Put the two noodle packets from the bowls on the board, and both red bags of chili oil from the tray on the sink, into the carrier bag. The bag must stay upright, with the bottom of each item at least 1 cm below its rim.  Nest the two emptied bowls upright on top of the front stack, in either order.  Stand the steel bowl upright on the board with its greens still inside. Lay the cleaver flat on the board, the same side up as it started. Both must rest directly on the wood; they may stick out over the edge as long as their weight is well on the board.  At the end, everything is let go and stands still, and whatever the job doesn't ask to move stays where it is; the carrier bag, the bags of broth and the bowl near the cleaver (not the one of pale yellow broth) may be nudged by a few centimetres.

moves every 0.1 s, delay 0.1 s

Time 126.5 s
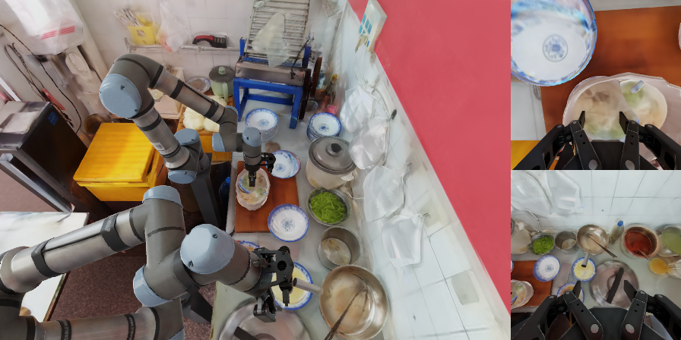C554 R513673282545589496499496400087 L495760419500600500497500400069

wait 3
L500491500
L500482500
L499459506500498499500
L499439512500496499500
L497428529501489498500
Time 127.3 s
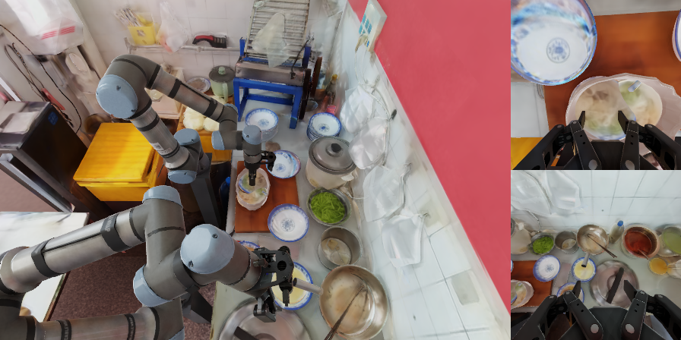C554 R513673282545589496499496400087 L495756420500600500497500400069

L496424544501482498500
L496442539501484498507
L495445549502480498507
L494446555502478497507
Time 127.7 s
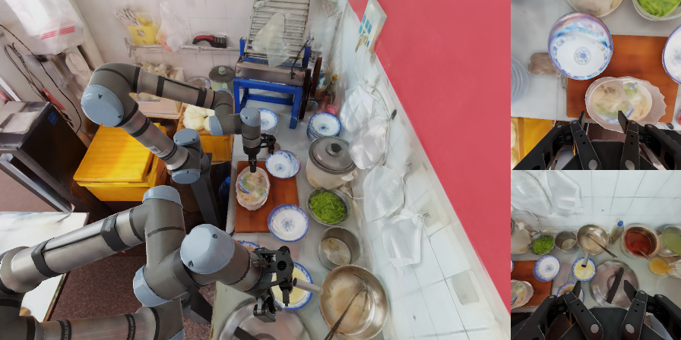C554 R513673282545589496499496400087 L495739428501600501509501400069

L493442563502474497510
L491438570503471497505
L492451555502477497507
L489450556502476497507
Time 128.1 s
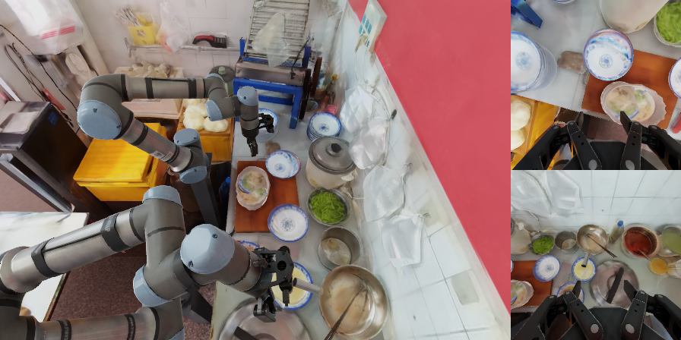C554 R513673282545589496499496400087 L494726442503600503528502404077

L486448557502475497500
L481442562503472497505
L477437566503470497500
L481451551502477498500
